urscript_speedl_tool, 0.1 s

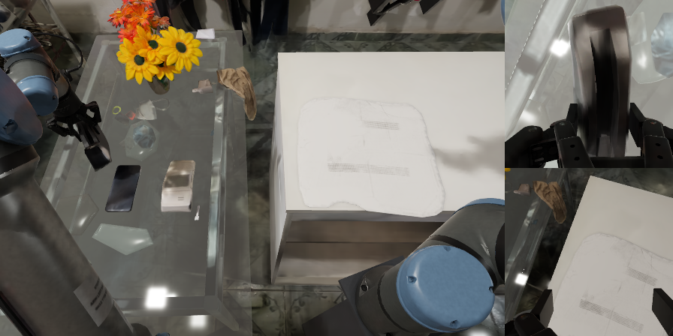R 224 280 453, -14 89 44, 95 -1 31, 88. L -501 700 548, 0 100 -1, 86 0 51, 47. Camera 749, -1 85 52, 100 1 0

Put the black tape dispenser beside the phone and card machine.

speedl(in_tool([0.000, 0.000, 0.000, 0.00, 0.00, 0.00]), a=5) # right
rq_move(0) # right
speedl(in_tool([0.000, -0.007, -0.005, 0.00, 0.00, 0.00]), a=5) # left
rq_move(236) # left
